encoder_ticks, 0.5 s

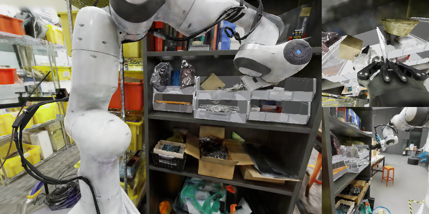R joints 5 8 -34 -110 87 122 85, 691 -171 205, 79 48 -38, 43 -88 -23, 9. Camera -100 -380 289, 65 71 -27, 74 -67 1
2104,2142,1657,795,3035,3436,3021,9

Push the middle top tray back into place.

2107,2133,1656,799,3025,3449,3024,0
